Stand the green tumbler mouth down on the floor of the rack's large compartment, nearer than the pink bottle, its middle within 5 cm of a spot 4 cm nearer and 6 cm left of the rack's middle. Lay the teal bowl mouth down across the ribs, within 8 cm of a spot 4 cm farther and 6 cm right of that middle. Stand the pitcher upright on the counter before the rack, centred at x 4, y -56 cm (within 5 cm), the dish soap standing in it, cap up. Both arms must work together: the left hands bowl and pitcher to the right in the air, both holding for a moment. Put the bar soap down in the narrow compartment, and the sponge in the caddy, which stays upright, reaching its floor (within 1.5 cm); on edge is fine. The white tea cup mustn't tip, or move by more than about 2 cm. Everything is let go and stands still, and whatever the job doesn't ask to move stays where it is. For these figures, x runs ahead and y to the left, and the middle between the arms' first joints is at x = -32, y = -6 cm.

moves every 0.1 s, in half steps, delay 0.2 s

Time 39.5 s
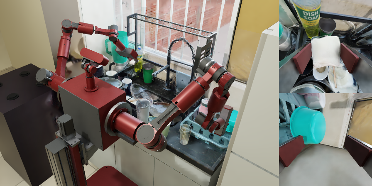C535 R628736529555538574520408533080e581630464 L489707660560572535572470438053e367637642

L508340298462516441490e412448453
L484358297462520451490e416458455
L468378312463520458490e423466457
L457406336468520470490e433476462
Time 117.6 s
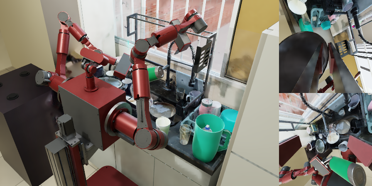C535 R543650585481580557543559432093e498615499 L500690573592534480531470590009e377623628

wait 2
R504502492500502503500e501496494
R509506467500508513500e502486477
R511514437499514524500e503472456
R504526414498518533500e503464438
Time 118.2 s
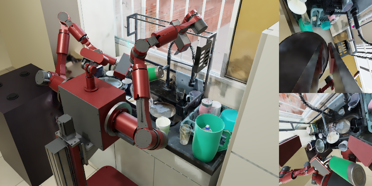C535 R543651582479579557539561431093e498614496 L500690573592534480531470590009e377623628

R482538401496516539500e503460425
R458548395493512542500e503462418
R437548401490506539500e501468419
R428548412489502534500e499474426
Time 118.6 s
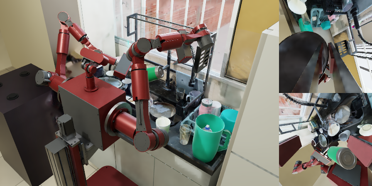C535 R538661559461572557510565424093e498606481 L500690573592534480531470590009e377623628

R433538431490498526500e499482442
R456522456494498515500e499490464
R485506484e499496486
R497500497
